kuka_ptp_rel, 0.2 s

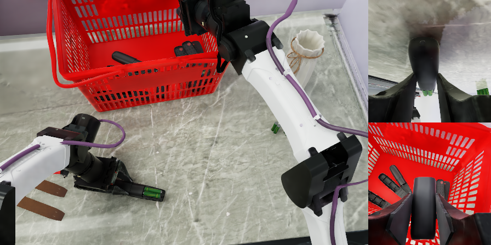R joints 27 134 140 -29 0 -1, 582 -18 288, 83 41 -37, 45 -89 1, 34. L joints -14 102 56 -45 19 -89, 253 151 29, -8 -31 -95, 97 -26 0, 32. Camera 14 0 870, 44 0 -90, -1 -100 0

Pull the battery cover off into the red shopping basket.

R: PTP_REL {A1 -0.06, A2 -0.02, A3 -0.10, A4 0.06, A5 -0.07, A6 -0.03}
R: GRIP(0.0)
L: GRIP(0.0)
